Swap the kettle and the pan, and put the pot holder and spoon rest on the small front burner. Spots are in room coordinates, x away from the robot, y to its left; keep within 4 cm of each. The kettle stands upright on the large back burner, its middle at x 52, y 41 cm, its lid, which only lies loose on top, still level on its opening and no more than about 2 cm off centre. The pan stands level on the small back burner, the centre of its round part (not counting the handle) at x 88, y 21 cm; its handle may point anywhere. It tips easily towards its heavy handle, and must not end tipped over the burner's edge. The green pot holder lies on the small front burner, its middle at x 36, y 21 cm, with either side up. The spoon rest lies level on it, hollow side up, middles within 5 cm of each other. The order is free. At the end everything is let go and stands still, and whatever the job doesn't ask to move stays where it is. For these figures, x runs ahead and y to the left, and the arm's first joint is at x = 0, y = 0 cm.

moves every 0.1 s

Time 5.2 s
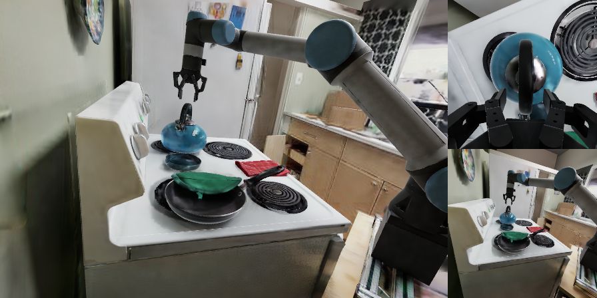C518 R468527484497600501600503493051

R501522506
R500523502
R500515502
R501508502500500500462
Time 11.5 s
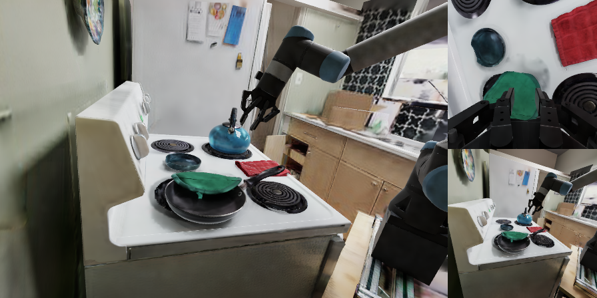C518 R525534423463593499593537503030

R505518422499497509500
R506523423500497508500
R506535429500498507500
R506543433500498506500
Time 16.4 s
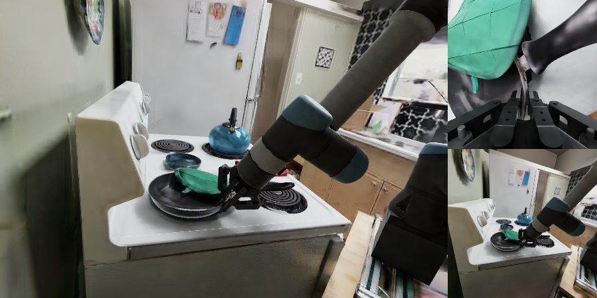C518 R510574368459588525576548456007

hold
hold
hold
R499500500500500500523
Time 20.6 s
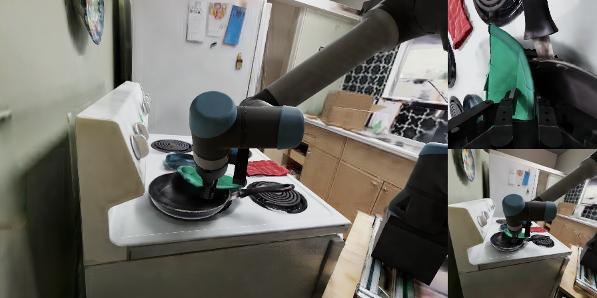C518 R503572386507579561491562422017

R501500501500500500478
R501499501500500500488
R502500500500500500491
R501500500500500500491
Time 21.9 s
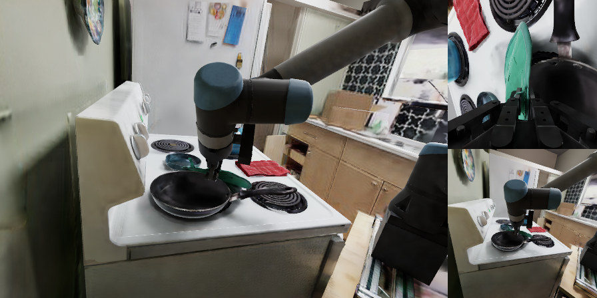C518 R504557387509579561490562422009

R520435518501526500491
R531450528502539500491
R535462530502544499491
R539475530503547499491
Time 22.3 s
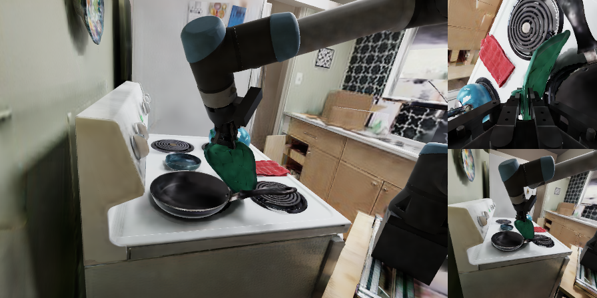C518 R515540396537577552458564436009

R541480528503547499491
R546486523503547499491
R549487518502547498491
R556490507502547498491
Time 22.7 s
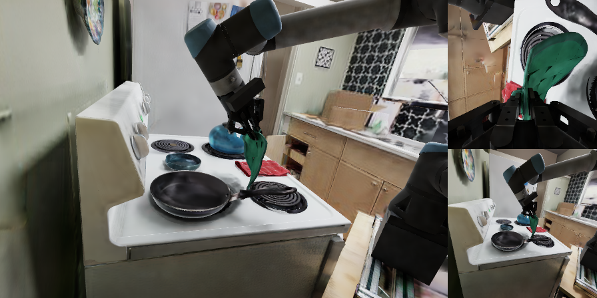C518 R532535404562574525432567471009

R561492499501547498491
R570497488501545498491
R573500482500544498491
R569503479500540498491
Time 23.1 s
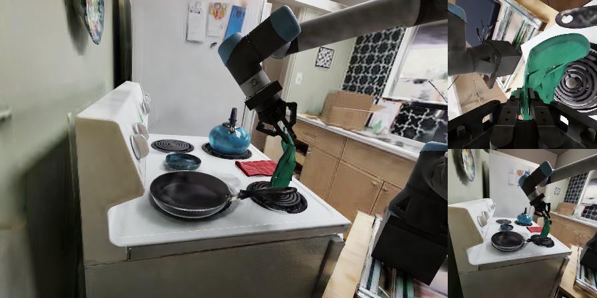C518 R557535400568572487429570512009

R561504480500537498491
R539513489500527499491
R521522496500520499491
R494533507500510500491
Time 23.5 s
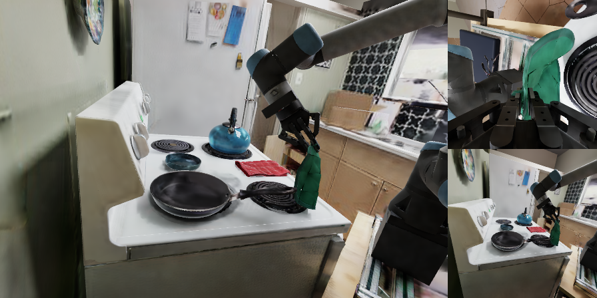C518 R570540396562571466438571534009

R482538512500505499491
R472540516
R471538517
R470534518
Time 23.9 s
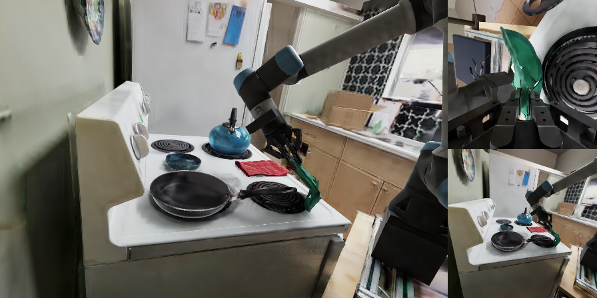C518 R562553401561570464439571535009

R470533518
R470530518499500498491
R470529518499500497491
R469527518497500494491
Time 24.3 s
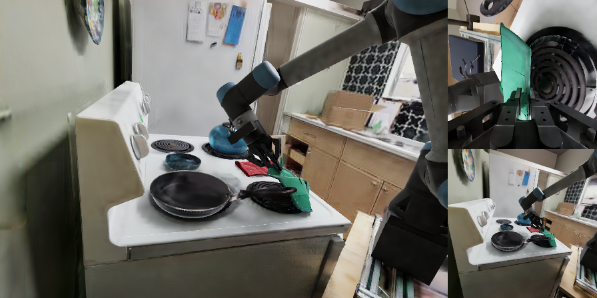C518 R551563407563568463441573534009

R470525518497500493491
R475520515496500493491
R481516512497500495491
R490510506498500497491
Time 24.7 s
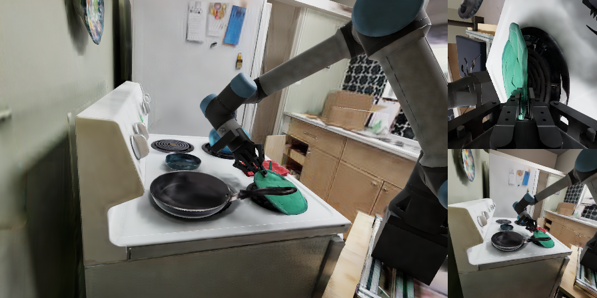C518 R543570412568562460446578531009

R495505503
hold
hold
hold
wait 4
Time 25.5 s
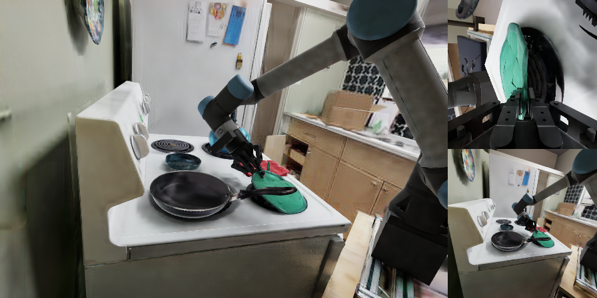C518 R542571413568561460447579531009

R500500500500500500521
R500500500500500500521
R500500500500500500521
R500500500500500500510
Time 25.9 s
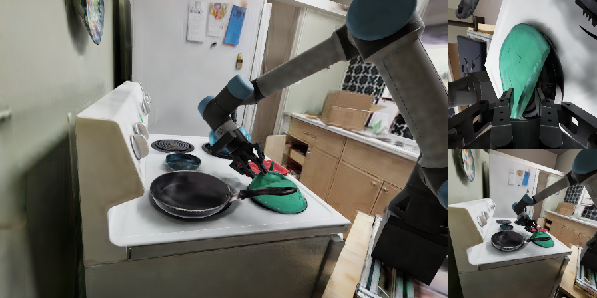C518 R542571413568561460447579531030

hold
hold
hold
hold
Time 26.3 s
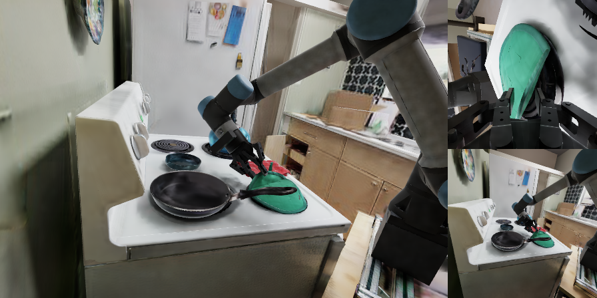C518 R542571413568561460447579531030

R495495503
R489490506
R478481507503500504500
R472475505505500508500
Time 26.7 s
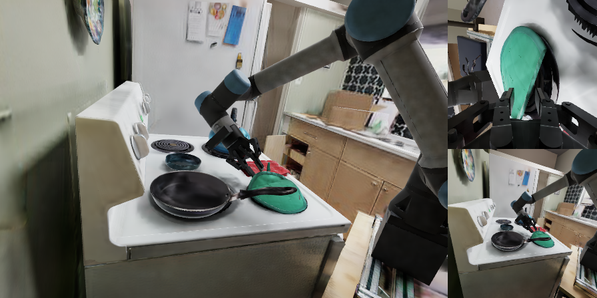C518 R537567415567564461445577532030

R471474489512501520500
R475475475518501529500
R479478462523502536500
R479477460524502537500
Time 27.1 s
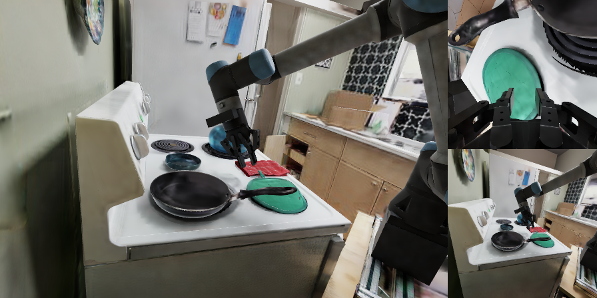C518 R528559406539589478424545547030

R480478458523502538500
R481477458524501539500
R481480455524501538500
R481483452524502538500
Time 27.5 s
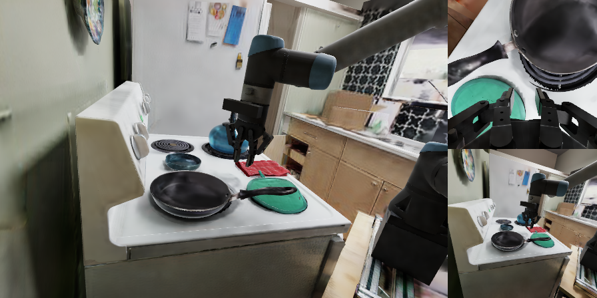C518 R521552391493600506417491554030

R481496443521502534500
R482507438519501531500
R486524439512500519500
R491533445506500510500
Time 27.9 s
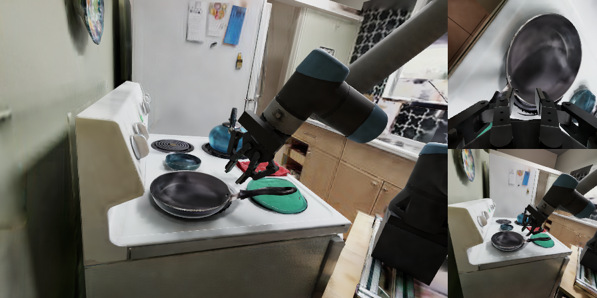C518 R514556371461588527427453550030

R495531462
R497522474
R499509489
R500503495
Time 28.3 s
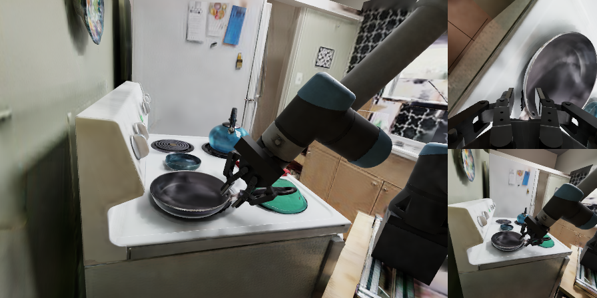C518 R513564362461588527427452550030

hold
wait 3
R497505503
R495511507
R491522510
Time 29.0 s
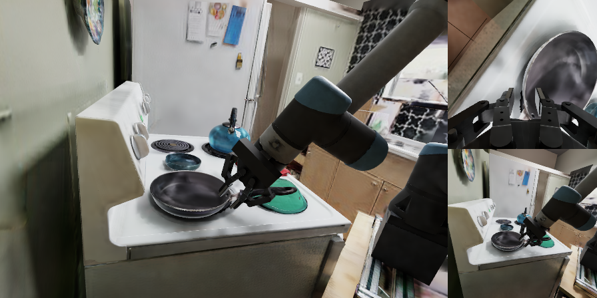C518 R512566363460588527428452549030

R489528512
R490526509
R492518507
R496508503500500500470
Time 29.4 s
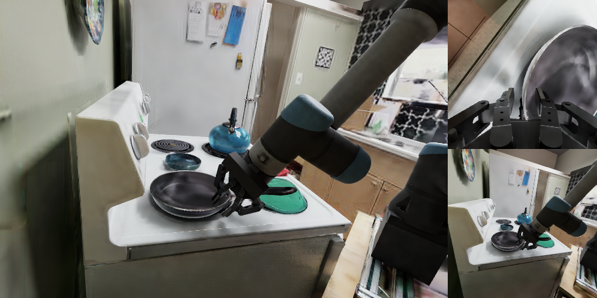C518 R509574366460588527428452549029

R497504502500500500470
R499501501500500500472
R500501501500500500488
R500501501500500500493
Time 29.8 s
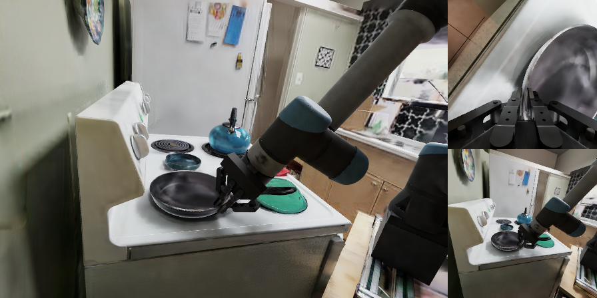C518 R509574367460587527428451549007

R500501500500500500493
R500501500500500500493
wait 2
R501495501
R501490501
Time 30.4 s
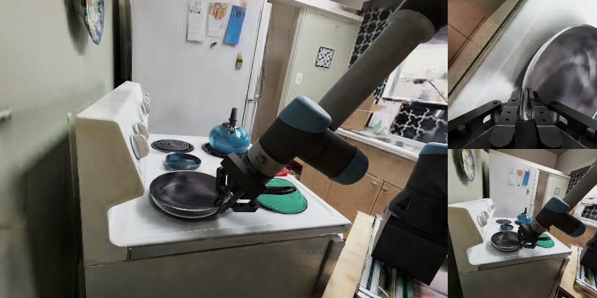C518 R509573367460587527428452549007

R499476505
R497467509
R490468523500503500493
R485476534500505501493
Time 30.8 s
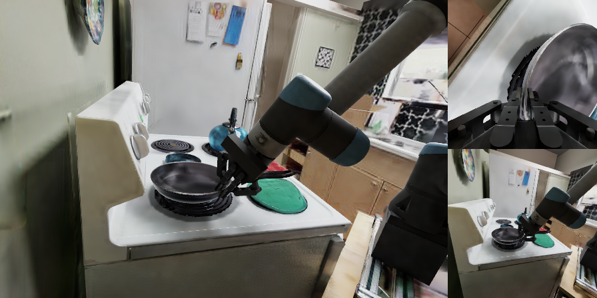C518 R507565372461588528428452551007

R477487552500507501493
R474491562500508501493
R470494571500509501493
R469495573500509501493
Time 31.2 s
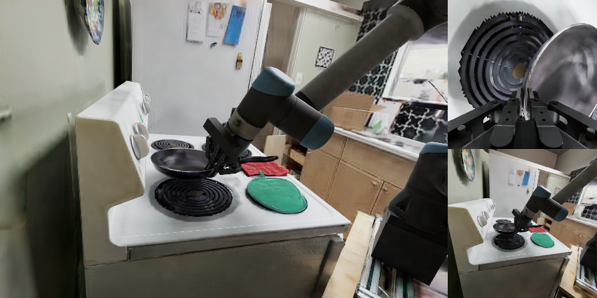C518 R500563390464588531433452557007

R469496575500509501493
R469497575500509501493
R470497575501510501493
R469497574501510500493
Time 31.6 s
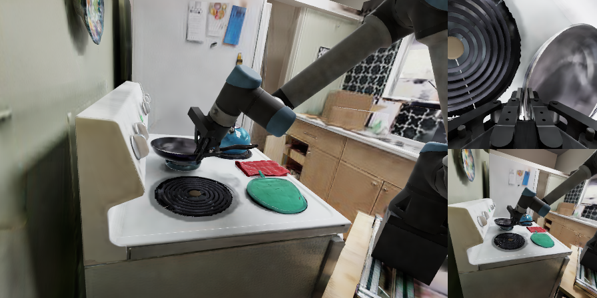C518 R488563420468588536441452565007

R469497574500510500493
R469497575500509500493
R470497575500509501493
R470497575501510501493
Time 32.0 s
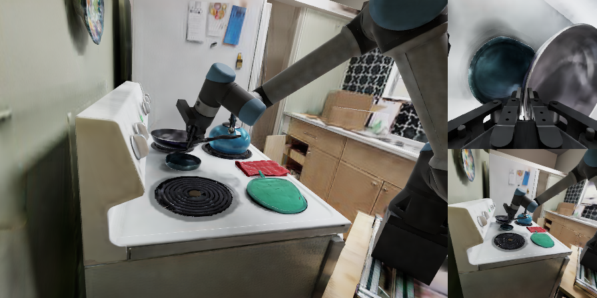C518 R477563447472588539449452571007

R473498568500509501493
R475498561500508500493
R480506543500505500493
R482514530501504500493
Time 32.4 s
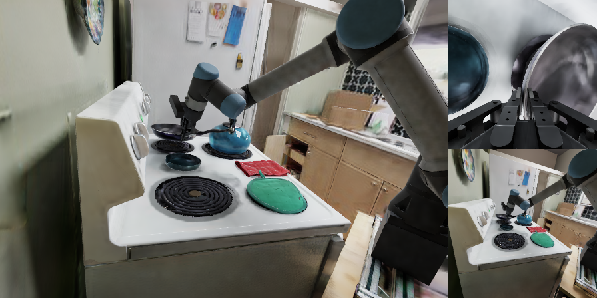C518 R469564467476588541455452576007

R488521514
R489520507
R494515502
R496510501
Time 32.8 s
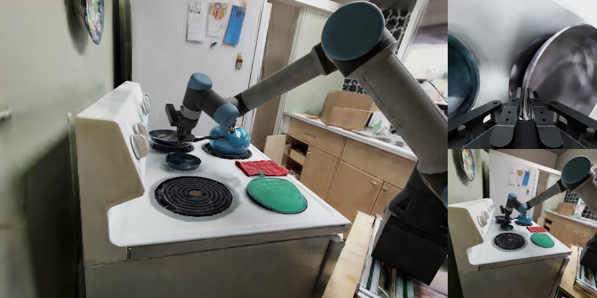C518 R466572469477588542456452576007

R498506501
R499506501
R499503500
hold
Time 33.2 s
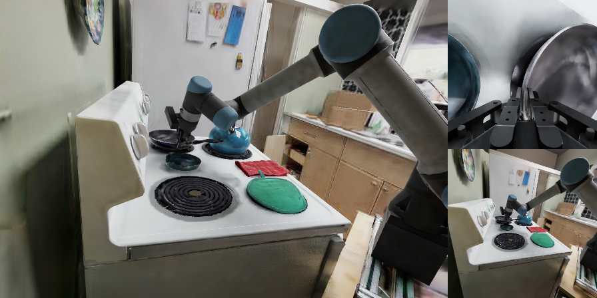C518 R466574469476588542456452576007

hold
hold
R499499500500500500523
R499499500500500500523
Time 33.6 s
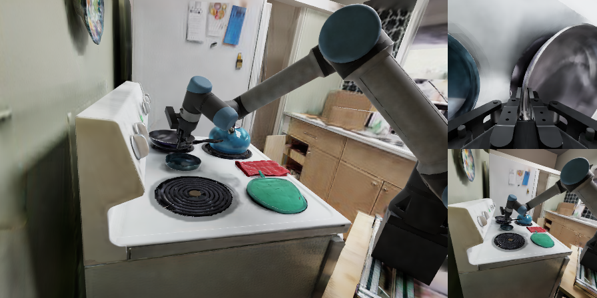C518 R466574469476588542456452576013

R499499500500500500523
R500500500500500501511
hold
hold
